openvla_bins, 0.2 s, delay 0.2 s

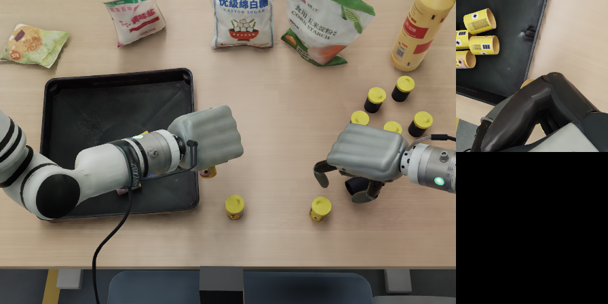R 183 62 838, -24 71 66, -88 -44 16, 43, tips -21 91 125, -35 126 145, -32 75 86, -48 77 74, -62 75 62. L -36 11 829, -11 33 94, 94 -27 20, 27, tips 2 94 119, 20 121 143, 21 76 82, 37 80 72, 54 79 61. Camera 867, -3 -39 -92

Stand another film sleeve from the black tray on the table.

134 124 130 124 133 143 122 128 128 128 128 128 128 128 128 128 128 128 128 128 128 128 148 137 125 149 138 147 61 128 128 128 128 128 128 128 128 128 128 128 128 128 128 128
